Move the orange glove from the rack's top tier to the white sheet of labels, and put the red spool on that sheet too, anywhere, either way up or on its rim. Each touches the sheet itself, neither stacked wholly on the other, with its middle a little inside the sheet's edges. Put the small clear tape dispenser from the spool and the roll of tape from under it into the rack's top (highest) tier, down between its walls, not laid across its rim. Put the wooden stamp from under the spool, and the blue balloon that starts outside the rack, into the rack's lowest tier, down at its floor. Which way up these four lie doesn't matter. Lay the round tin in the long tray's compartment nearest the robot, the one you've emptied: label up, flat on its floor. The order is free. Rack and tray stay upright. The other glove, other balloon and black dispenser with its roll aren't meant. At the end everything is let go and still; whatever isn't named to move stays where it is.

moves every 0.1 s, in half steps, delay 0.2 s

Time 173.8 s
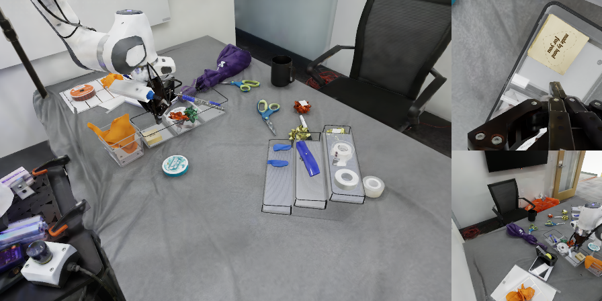C542 R436647449500600500412500547000e394496384

R508530510
R510528508
R512528508
R510526508
R508524510
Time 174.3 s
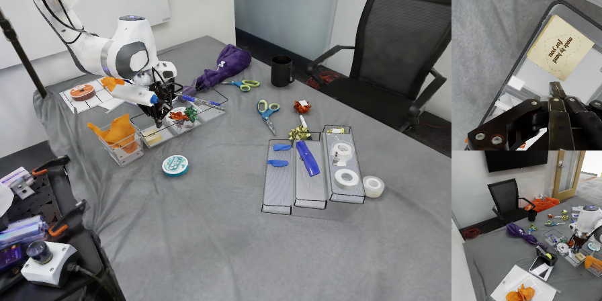C542 R435650449498600499410499544000e396499384

R508518510
R508514512
R510510512
R510510512
R510510512
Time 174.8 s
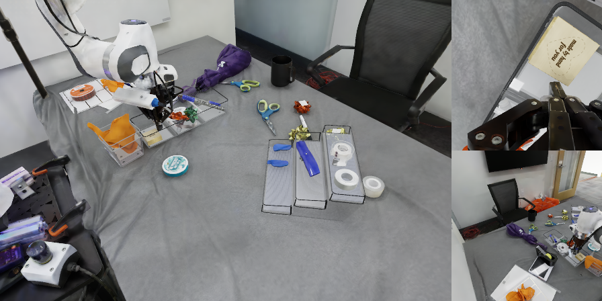C542 R435652449498600499410499543000e397500385

R506510510
R504508508
R502504504
hold
hold
